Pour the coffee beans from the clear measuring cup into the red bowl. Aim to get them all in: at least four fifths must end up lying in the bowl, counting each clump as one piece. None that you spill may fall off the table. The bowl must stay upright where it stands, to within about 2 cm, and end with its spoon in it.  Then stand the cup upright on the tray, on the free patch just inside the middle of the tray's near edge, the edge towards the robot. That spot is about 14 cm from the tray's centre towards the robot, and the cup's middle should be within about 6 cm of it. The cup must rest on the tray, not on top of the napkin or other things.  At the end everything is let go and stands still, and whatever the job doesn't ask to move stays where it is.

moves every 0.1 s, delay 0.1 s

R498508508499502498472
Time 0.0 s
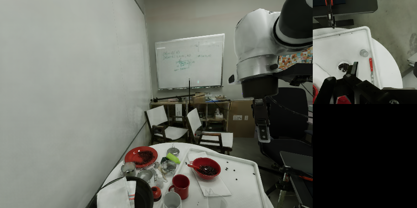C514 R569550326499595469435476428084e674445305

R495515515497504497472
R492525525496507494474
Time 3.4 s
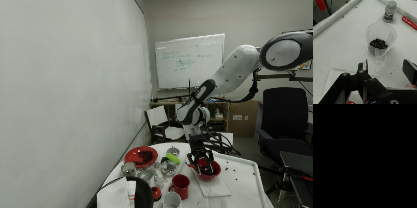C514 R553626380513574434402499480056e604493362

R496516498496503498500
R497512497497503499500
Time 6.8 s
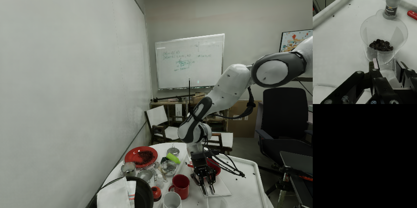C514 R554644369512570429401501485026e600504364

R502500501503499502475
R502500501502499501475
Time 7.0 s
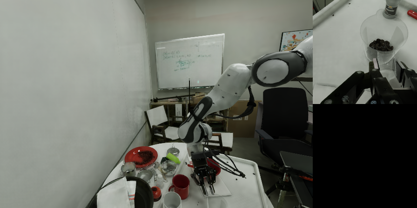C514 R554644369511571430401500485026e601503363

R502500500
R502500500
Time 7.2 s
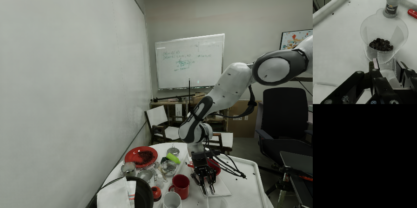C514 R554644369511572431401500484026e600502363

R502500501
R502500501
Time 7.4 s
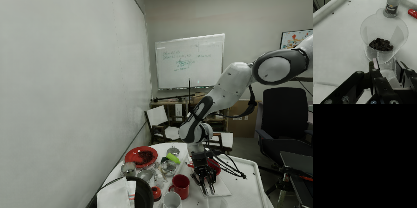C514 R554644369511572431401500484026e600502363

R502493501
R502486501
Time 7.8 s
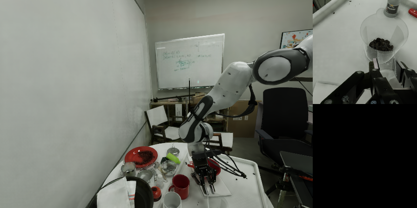C514 R554642370511572432401500484026e601500362

R502450507
R504450508
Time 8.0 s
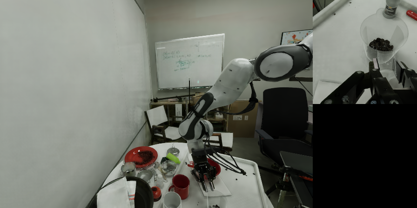C514 R554637372510573433401499485026e602496362

R506463505
R507477501498499498490
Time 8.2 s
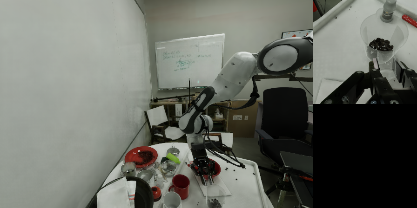C514 R553630373509573433401498485026e603493361

R507488497498499497490
R507493496497499497490
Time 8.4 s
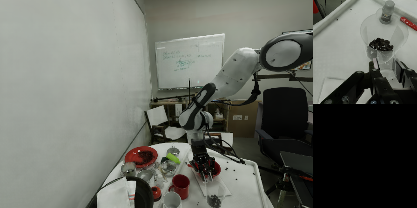C514 R554629374509574433401498485026e604491361

R505495496497499497490
R504494498498499497490
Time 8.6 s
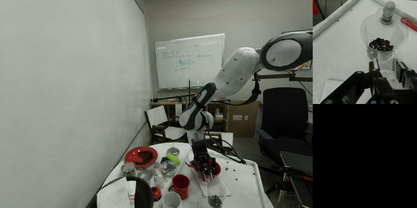C514 R554629373509573432401498485026e604491361

R503495499
R501495501
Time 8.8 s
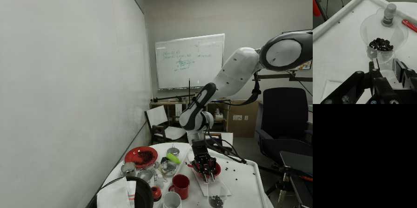C514 R555628372510572432401499484026e604491361

R500496502
R498497502
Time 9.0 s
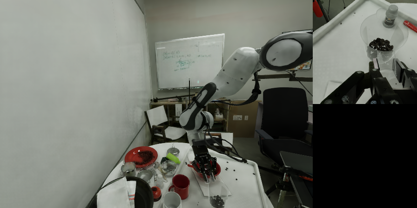C514 R556628372511572432401500483026e604490360

R498499502
R498500501
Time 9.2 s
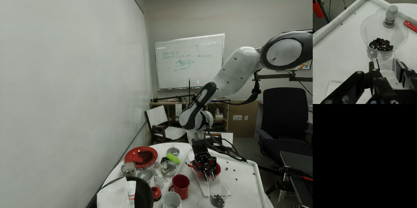C514 R555627373512572432401501484026e604490361

hold
hold
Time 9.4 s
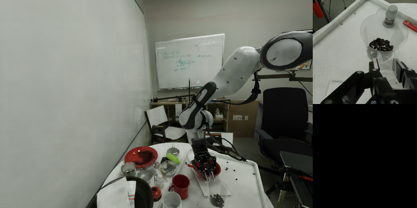C514 R555627373512572432401501484026e604490361

R499501499
R499501499
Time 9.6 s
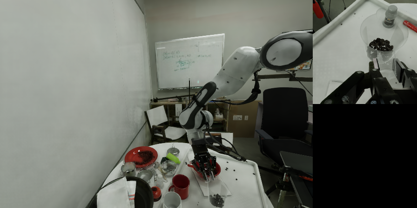C514 R555627373511572432401501484026e604490361

hold
hold
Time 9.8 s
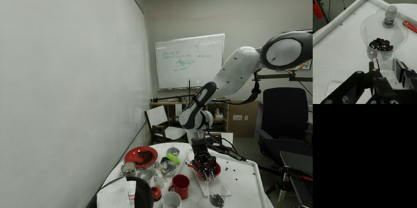C514 R555627373511572431401500484026e604490361

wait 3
R500495506499501504490
R499489511497502507490
R499478525495504514490
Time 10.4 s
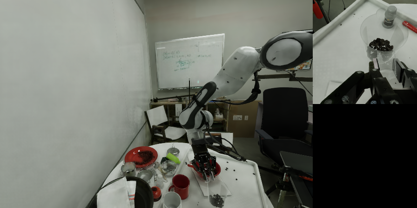C514 R555627374510572431401500485026e605490362

R499467535494506521490
R498464542494507525490
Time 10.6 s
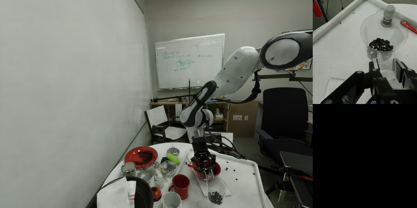C514 R555624378504571430401493487026e608489364

R497465544495507526490
R496472535496505522490
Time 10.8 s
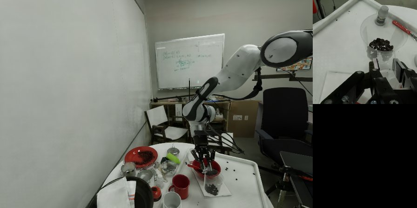C514 R556619386493569428402481491026e613488368

R494479533498504522490
R491484533499503523490
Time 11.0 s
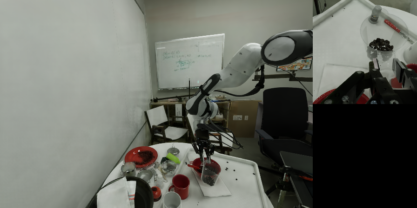C514 R557616393485567427404472494026e617487371

R490488527500502521490
R491490532501502523490
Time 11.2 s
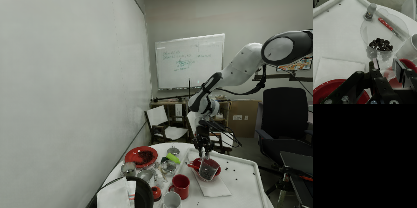C514 R556613398478565428407463495026e620487373

R491493537503502525490
R491497531502502521490
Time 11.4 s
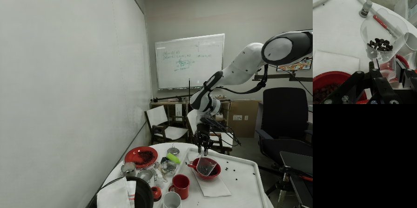C514 R556611403471564429411454495026e623488375

R492500535504502522490
R491502538505501525490
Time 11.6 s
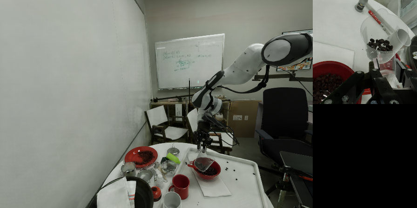C514 R556611408464562430416447496026e625489377

R489505540508500527490
R490507541510500529490
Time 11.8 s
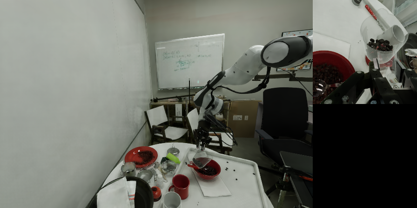C514 R556610414457560433422437493026e628491380

R490509538511499529490
R490511536513499528490
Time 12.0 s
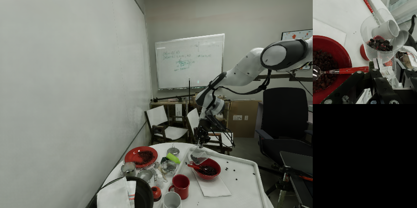C514 R556611420450557435431428490026e630494382

R490513531514498527490
R489514528516498527490
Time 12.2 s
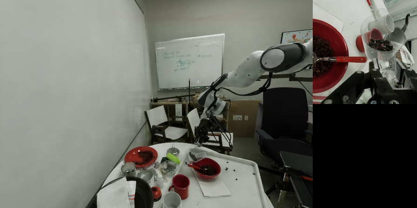C514 R555611424444554437441421485026e633497385

R489514523517498526490
R490515519518497525490
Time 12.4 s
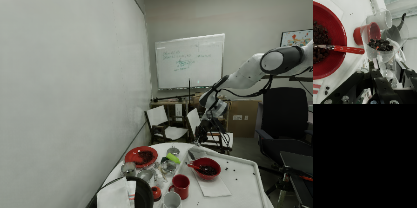C514 R555612427438551440452415478026e635499386

R492514514519496525490
R494513510519496524490
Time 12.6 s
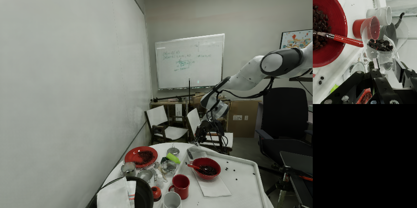C514 R555613429434548442463412470026e637501388

R496512505519495523490
R498510501520494523490
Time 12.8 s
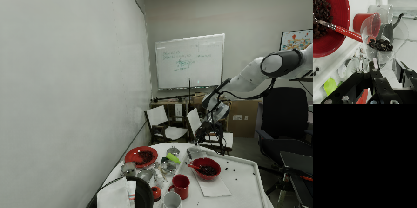C514 R555614430431545443474412461026e639502389

R499510497520493522490
R500509494519493521490
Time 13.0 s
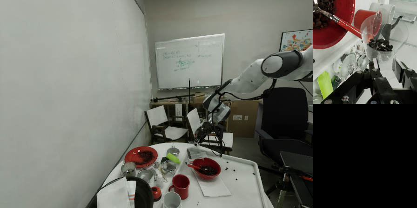C514 R555615430429542443486413453026e641503389

R501510493518493519490
R502510492517494518490
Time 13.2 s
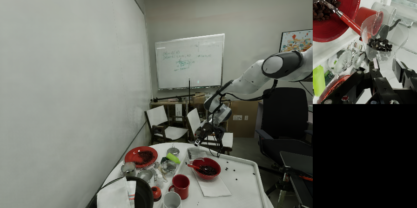C514 R556615429428540443496416445026e642504390

R503510492515495516490
R504510491514495515490
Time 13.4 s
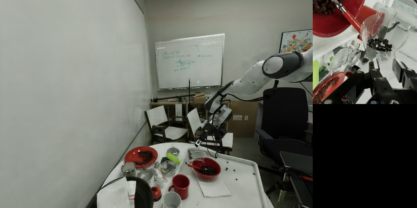C514 R556615428427538443505420440026e643505390

R504510491513495514490
R504510491513496514490
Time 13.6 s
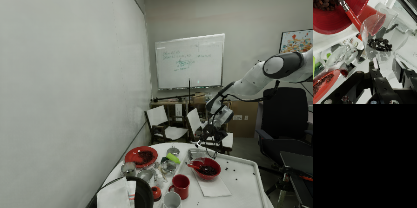C514 R557616428426537443512424436026e644505391

R505510491513496513490
R505509490512496513490
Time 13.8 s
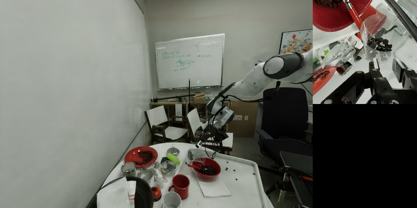C514 R557616427425535443518429432026e645506391

R506509490512495513490
R506508490513495513490
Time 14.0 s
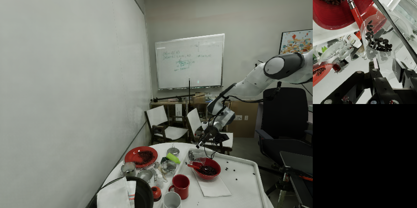C514 R558617427425534444523433429026e646506392

R507508489513495513490
R508507488512495513490
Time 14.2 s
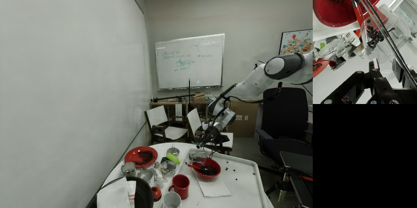C514 R559617426424532444529439426026e648507392

R508507488512495513490
R508506488512495513490
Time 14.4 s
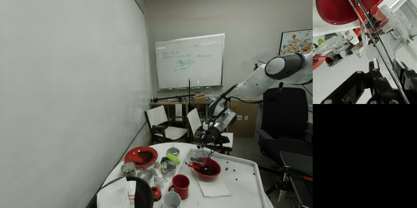C514 R560617425423531444534445424026e649507392

R509506487512495513490
R509505487512495513490
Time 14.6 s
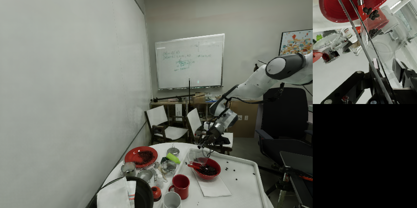C514 R561617425423529444538451422026e650507392

R509505487512495513490
R509505487513495513490
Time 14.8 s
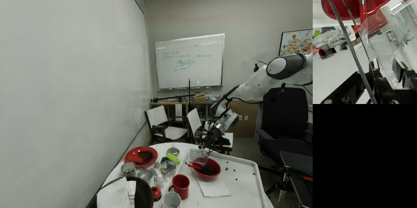C514 R562617424422528443543457420026e651507393

R509505487512495512490
R508505487512495512490
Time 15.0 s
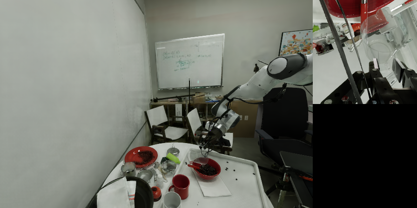C514 R563617423422527443547464419026e653508393

R507505488510496510490
R506505489508497509490
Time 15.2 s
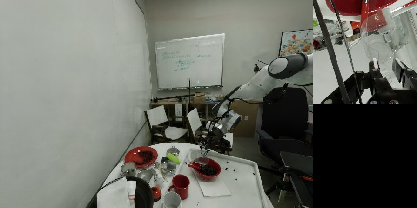C514 R564617423422526443550470419026e654508393

R504505490506498506490
R503505491504499505490
